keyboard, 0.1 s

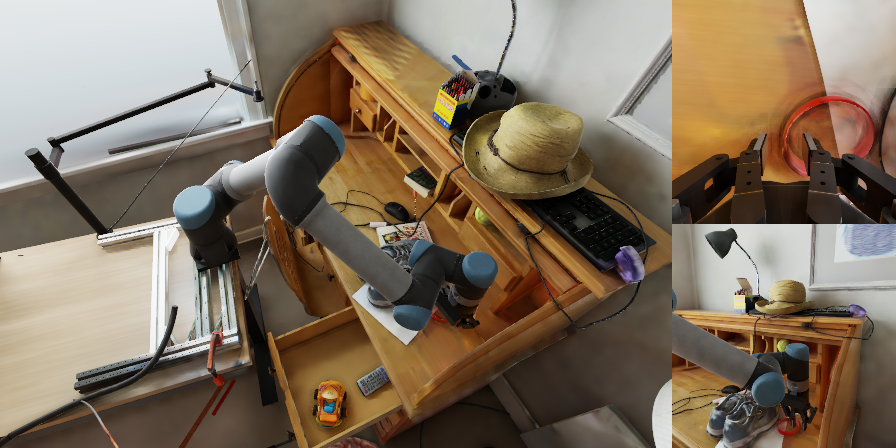R 345 935 405, 6 100 3, -47 1 88, 32. Camera 1139, 0 78 63, 100 0 0

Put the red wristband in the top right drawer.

> f2 x32
